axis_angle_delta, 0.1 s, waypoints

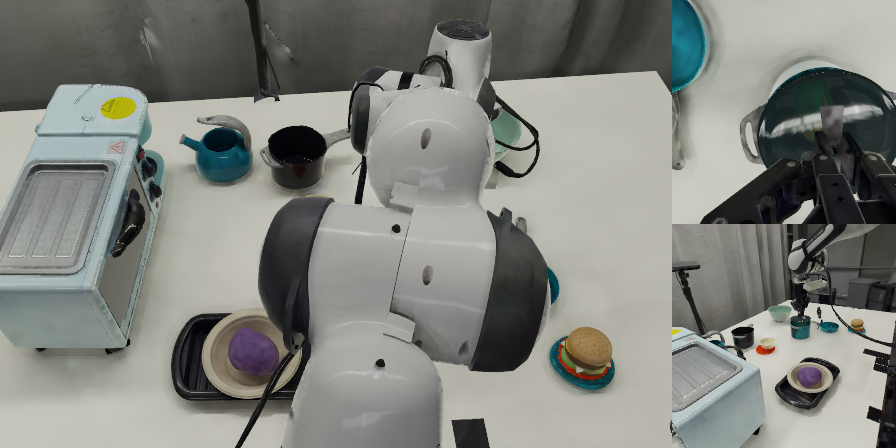R 665 -241 127, 0 0 -100, 21 98 0, 13. Camera -26 -22 938, 63 -5 -77, -8 -100 -1

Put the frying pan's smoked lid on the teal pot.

position: 0.0 0.0 -0.7; rotation: 0.07 -0.44 -0.90 0.7; gripper: 0.0
